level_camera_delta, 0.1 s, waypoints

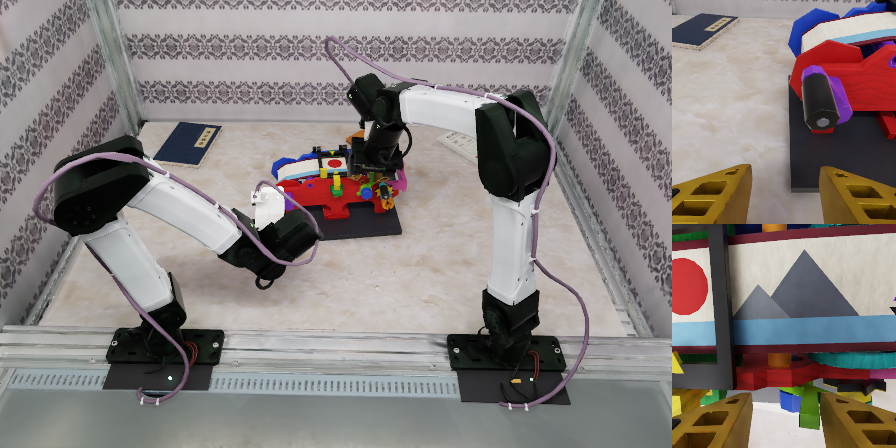R 65 689 875, -18 93 32, 98 17 7, 34. L -130 727 770, -10 36 93, 100 2 10, 33. Camera 820, 0 69 73, 100 0 0

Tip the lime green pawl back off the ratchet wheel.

R484494484498499500500 L500500500500500501501
